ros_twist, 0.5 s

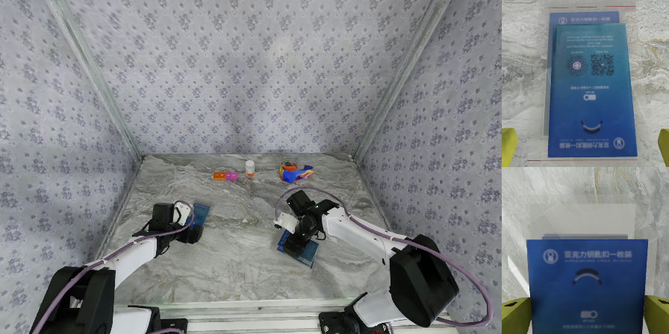R 246 -153 64, 10 16 -98, 84 -54 0, 75. L 324 248 45, 59 -20 -78, -32 -95 0, 92. Camera -76 25 811, 68 -3 -73, -3 -100 1

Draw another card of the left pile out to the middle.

right_twist: {linear: {x: -0.002, y: -0.001, z: -0.034}, angular: {x: 0.00, y: 0.00, z: 0.00}}
right_gripper: {position: 0.064}
left_twist: {linear: {x: 0.002, y: -0.007, z: -0.034}, angular: {x: -0.02, y: -0.03, z: 0.03}}
left_gripper: {position: 0.093}
